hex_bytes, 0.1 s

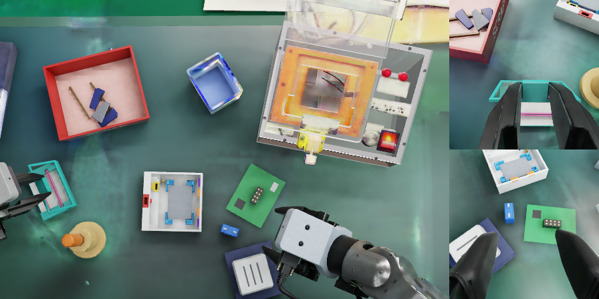R 78 768 6, -69 67 28, 39 1 92, 49. L -248 793 66, 68 66 33, 44 0 -90, 22. Camera 859, 1 99 15, 100 -1 0

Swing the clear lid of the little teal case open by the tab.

8008008008008008006A283780F81D7F46D87F2DC2
